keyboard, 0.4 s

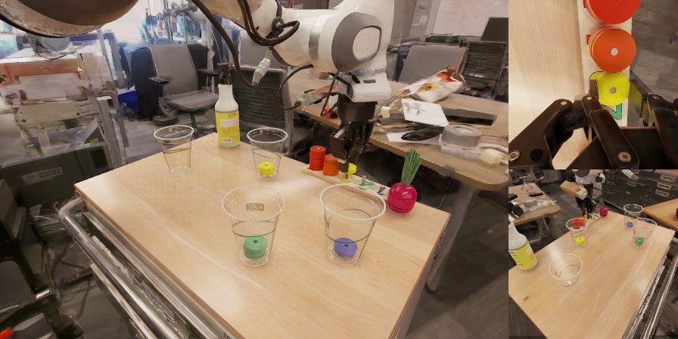R 209 306 587, 2 100 2, 74 -3 67, 36. Camera 355, -1 47 88, 100 2 0

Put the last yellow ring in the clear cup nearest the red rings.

> a22 r67 w4 x11
